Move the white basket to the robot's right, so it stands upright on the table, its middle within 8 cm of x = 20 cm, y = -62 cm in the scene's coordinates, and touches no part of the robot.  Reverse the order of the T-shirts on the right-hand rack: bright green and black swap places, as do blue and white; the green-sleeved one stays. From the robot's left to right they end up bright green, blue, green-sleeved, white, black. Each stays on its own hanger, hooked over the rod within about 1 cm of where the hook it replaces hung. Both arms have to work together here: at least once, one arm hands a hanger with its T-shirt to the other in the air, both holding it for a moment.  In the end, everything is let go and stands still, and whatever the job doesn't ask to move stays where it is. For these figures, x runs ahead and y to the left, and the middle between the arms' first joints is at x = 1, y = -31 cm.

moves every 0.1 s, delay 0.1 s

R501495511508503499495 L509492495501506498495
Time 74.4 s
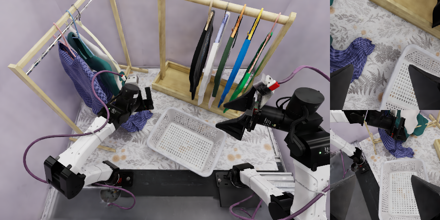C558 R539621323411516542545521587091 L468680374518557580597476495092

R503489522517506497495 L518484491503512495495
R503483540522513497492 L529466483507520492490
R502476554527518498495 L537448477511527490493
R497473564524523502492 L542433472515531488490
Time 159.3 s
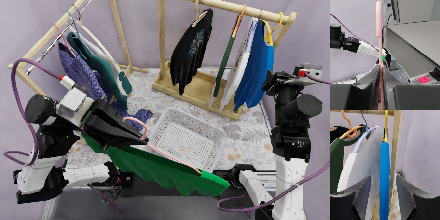C558 R590613360516480597599500484042 L487586286589469467466501406005

R500496501
R500497500
hold
hold
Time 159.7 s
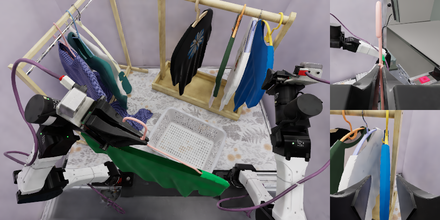C558 R590612360516479597599500484042 L487586286589469467466501406005

hold
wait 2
R502502505502500500500
R502504510504500500500
R504516519504500500500
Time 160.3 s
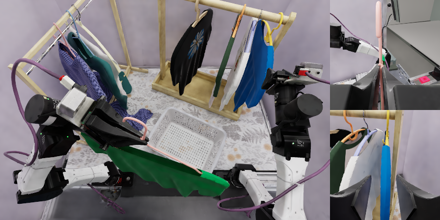C558 R590611361515477596599500484042 L487586286589469467466501406005

R505532529
R505533526
R505530526499500500500
R504525524
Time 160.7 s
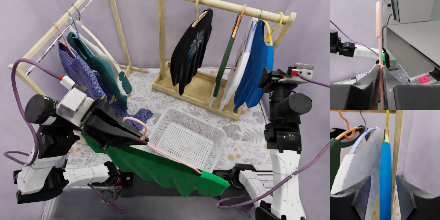C558 R591617367516476596599500484042 L487586286589469467466501406005

R504526523
R504526523
R504521520498500500500
R504516517
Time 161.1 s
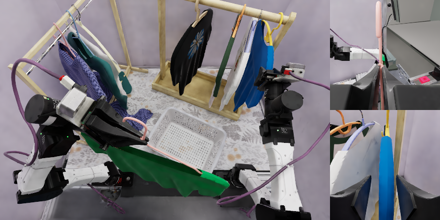C558 R592623373516476596599500483042 L487586286589469467466501406005

R504515514
R504516512
R504515508
R504517508497500500500
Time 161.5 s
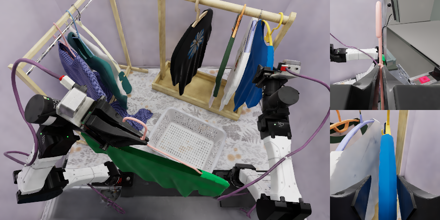C558 R592626379516476596599500483042 L487586286589469467466501406005

R504519509496499500500
R504521511495499500500
R503521509496499500500
R502519507496499500500
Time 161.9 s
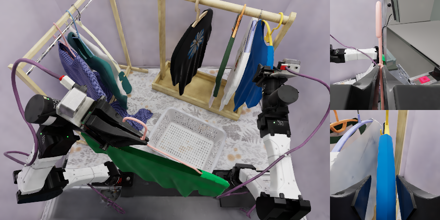C558 R593627381517476596599500483042 L487586286589469467466501406005

R501517504497499500500
R501515503497499500500
R501515503497499500500
R501515503496499500500
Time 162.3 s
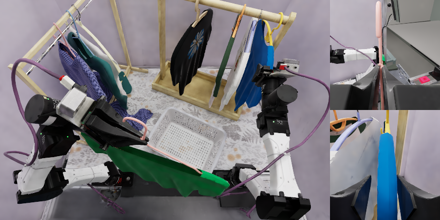C558 R593627381517477596599500483042 L487586286589469467466501406005

R501514502496499500500
R501508501
R500506501
R500504500
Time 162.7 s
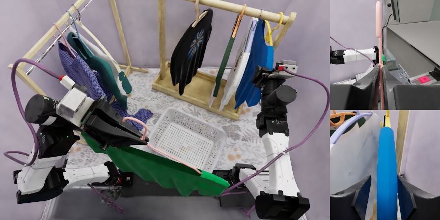C558 R594630382516478596599500484042 L487586286589469467466501406005

R500504500
R501504500
R501503500
R501502500
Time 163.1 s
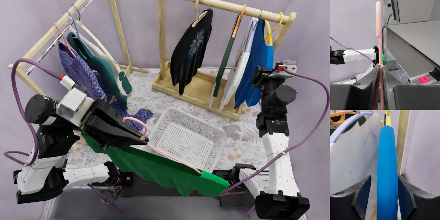C558 R593630382515479597599500484042 L487586286589469467466501406005

hold
hold
hold
hold
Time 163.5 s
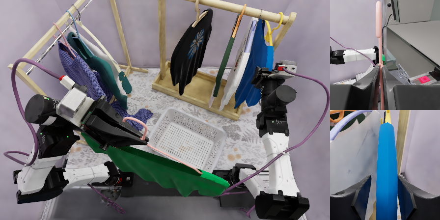C558 R594631382516480597599500484042 L487586286589469467466501406005

hold
R500498499501501500460
R500498500501501500460
R500498500501501500471
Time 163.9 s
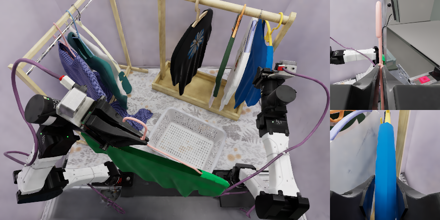C558 R594631382516480597599500484024 L487586286589469467466501406005

R500499500501501500482
R500499500501500500482
R501498499501500500482
R500493498
R499488497
R499488498
R500488497
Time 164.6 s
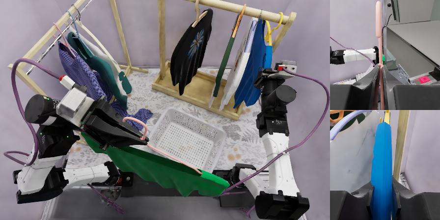C558 R594631382516480597599500484018 L487586286589469467466501406005

R500488498
R499489498
R499489498
R500489498
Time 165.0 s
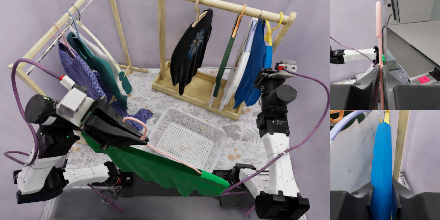C558 R594631382516481597599500484018 L487586286589469467466501406005

R500489498
R500490498
R499491498503500500490
R499491498503500500490
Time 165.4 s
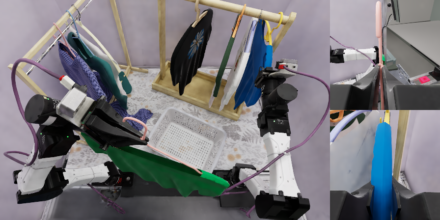C558 R594631382516482597599500484018 L487586286589469467466501406005

R499491499503500500490
R500492498503500500490
R500492499503500500490
R500494499
R500495499
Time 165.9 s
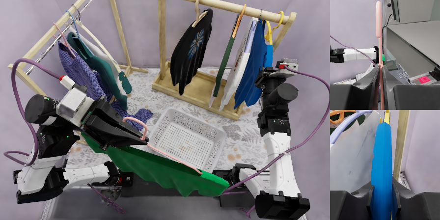C558 R594630382516482597599500484018 L487586286589469467466501406005

R500495499
R500495499
R499495499
R500496499
R500497499
hold
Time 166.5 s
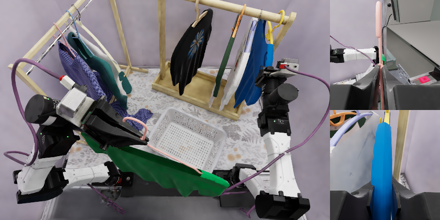C558 R594629382516480597599500484018 L487586286589469467466501406005

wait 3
R499500498499499500490
R498499496498498500490
R498494490
R499489485
R498489479
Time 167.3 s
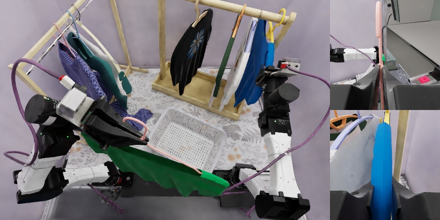C558 R593627381515479597599500484018 L487586286589469467466501406005

R496491476497499500490
R495498474496499500490
R494506473494499500490
R493511471492500501490
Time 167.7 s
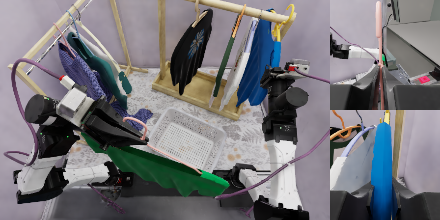C558 R593620373515476596599500484018 L487586286589469467466501406005

R493510468492500501490
R491508462492499501490
R492508458492499501490
R492506452492499501490
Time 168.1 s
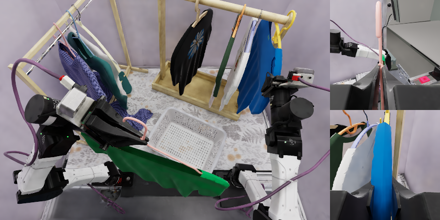C558 R590619362513477597599500486018 L487586286589469467466501406005

R492505449492499501490
R493504445493499500490
R495504443493499500490
R497500438495499499490
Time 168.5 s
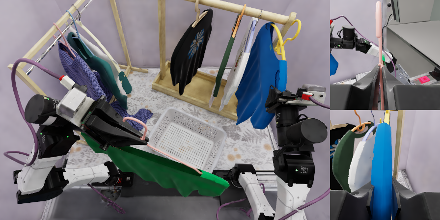C558 R586615343510477597599501490018 L487586286589469467466501406005

R500503439494500498490
R500509440493499498490
R500513441492498498490
R503516442492496497490
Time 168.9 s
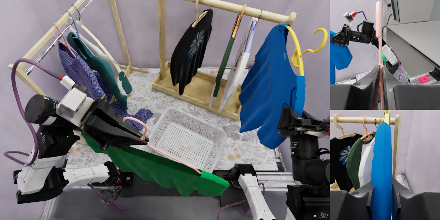C558 R585607322509469595600502491018 L487586286589469467466501406005

R506516443492496497490
R510518443493495496490
R513519444494496496490
R515521445495495495490
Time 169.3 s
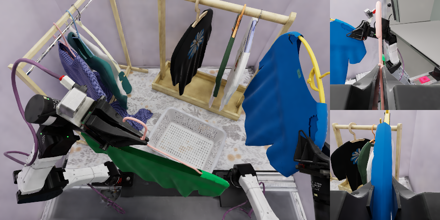C558 R585602296501462592600502500018 L487586286589469467466501406005

R515522446496493495490
R513522451497492495490
R511522455498490495490
R505522468497489494490
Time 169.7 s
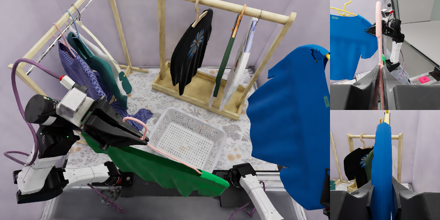C558 R590601272494451587600503509018 L487586286589469467466501406005

R501521477496488494490
R493519493494486493490
R488517504492485493490
R482513518489483493490
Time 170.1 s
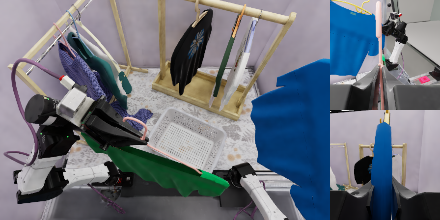C558 R594602256486440579598501519018 L487586286589469467466501406005

R479510525487481493490
R476506533486480494490
R473503540484480494490
R471500553482482493490
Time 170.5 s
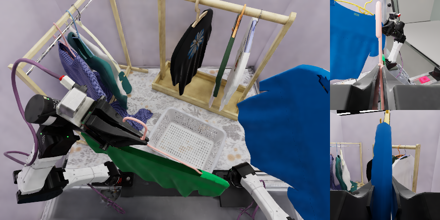C558 R592603255472441576594499535018 L487586286589469467466501406005

R469496560482483492490
R470492568483486491490
R470491572484488491490
R472492571485491491490
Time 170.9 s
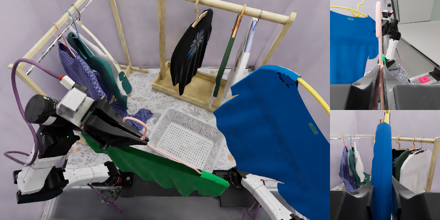C558 R588602266457450575587499549018 L487586286589469467466501406005

R474495568487493492490
R477496561489495492490
R480498557491497493490
R483499552492499493490
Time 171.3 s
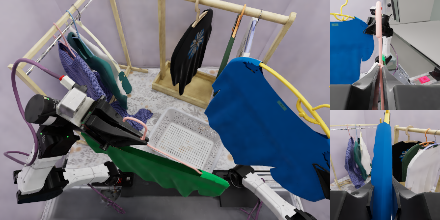C558 R583601280448460575582500557018 L487586286589469467466501406005

R484501551493501493490
R485503546493501493490
R485504541493501492490
R486505533494502493490
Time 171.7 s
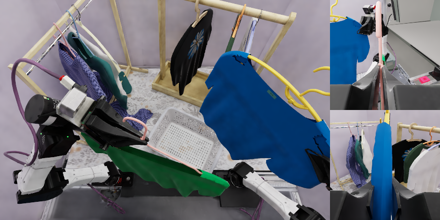C558 R581600289444464574579501561018 L487586286589469467466501406005

R487505528495503493490
R488506524496503493490
R489507523496503493490
R489507523495503493490
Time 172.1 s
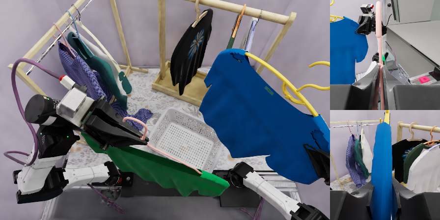C558 R581599291443464574579501561018 L487586286589469467466501406005

R489508523495503494490
R489507520495502494490
R492506515496501495490
R496503506
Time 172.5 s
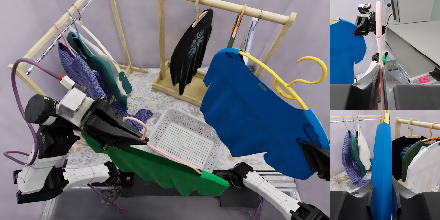C558 R578600296444469577581500559018 L487586286589469467466501406005

R501502499
R503502495
R504502495
R503502495
R503502495
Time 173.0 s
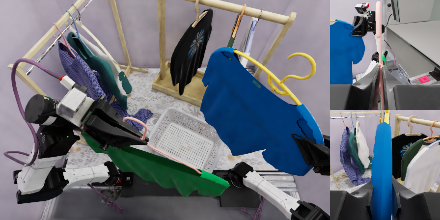C558 R577600298443471577581499559018 L487586286589469467466501406005

R503502495
R503502495
R502501497
hold
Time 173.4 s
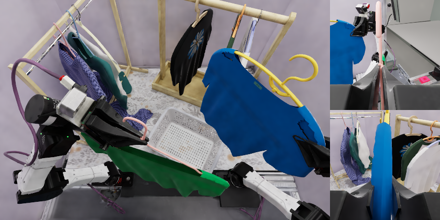C558 R578601297443471577581499559018 L487586286589469467466501406005

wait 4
R501498507500501501490
R502496515
R501496530498502501490
R498495543497502500490
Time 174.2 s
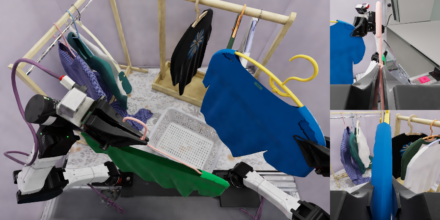C558 R579601298443472577580500560018 L487586286589469467466501406005

R497493537498504500490
R492492542498505500490
R486492547498507499490
R485493545498506499490
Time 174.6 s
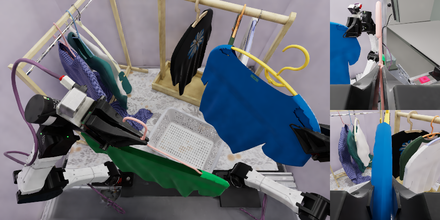C558 R579602307442475577580501560018 L487586286589469467466501406005

R477493546497506498490
R473493545497508499490
R472493542498509499490
R468496540497511499490
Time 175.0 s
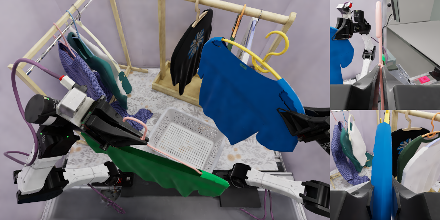C558 R574602319443480579581502559018 L487586286589469467466501406005

R467497539497513500490
R470497534497513500490
R467500533496514500490
R466501533496517501490
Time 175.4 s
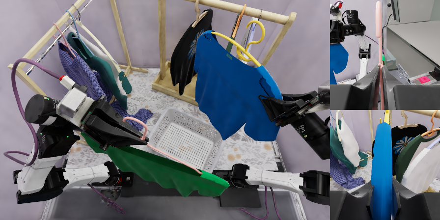C558 R566603328449484585585502552018 L487586286589469467466501406005

R474501526497515501490
R473504524497515501490
R475504524498517502490
R475505526499520503490
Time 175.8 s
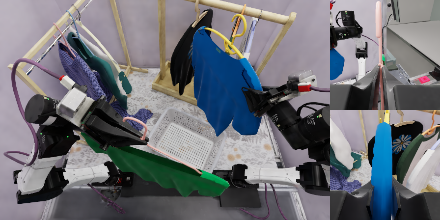C558 R555603337461489591592503540018 L487586286589469467466501406005

R469507527499520501490
R467508529500519500490
R469509530501519500490
R475511534502519501490
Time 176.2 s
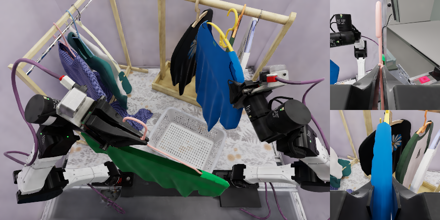C558 R546605345479490597598504521018 L487586286589469467466501406005

R482511537503520501490
R488511541504520501490
R492511543504519501490
R496506531504513502490
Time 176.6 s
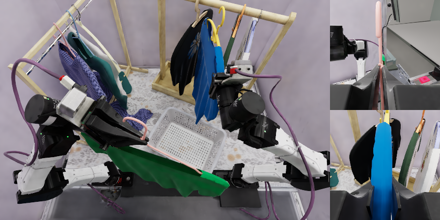C558 R538610357499489599600502501018 L487586286589469467466501406005

R498508531504512501490
R499510534504512500490
R500510530503511499490
R499514536502512497490
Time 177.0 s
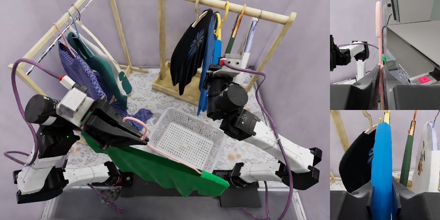C558 R538612365512485598599505489018 L487586286589469467466501406005

R498516537502511496490
R499512531503509497490
R502514535502510496490
R502515537503510496490
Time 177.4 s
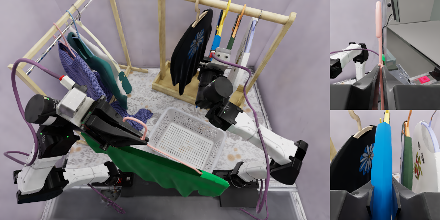C558 R538615377525483595597505475018 L487586286589469467466501406005

R502510529502508496490
R502511531502507496490
R501510529501506495490
R505507531502504497490
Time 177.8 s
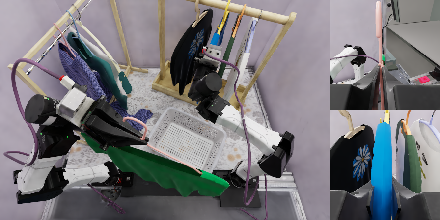C558 R539621387535481592593503464018 L487586286589469467466501406005

R508506534501502497490
R509502531502499498490
R507498528503496499490
R503501526503494499490
